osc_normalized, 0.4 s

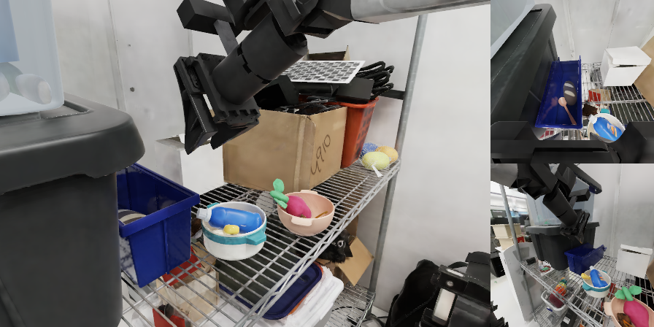R 571 38 230, 81 11 -58, 6 -99 -10, 47. Camera 241 291 358, 65 -67 -36, -72 -70 0

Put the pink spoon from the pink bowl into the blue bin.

[0.001, -0.001, 0.000, 0.000, 0.000, 0.000, -0.31]
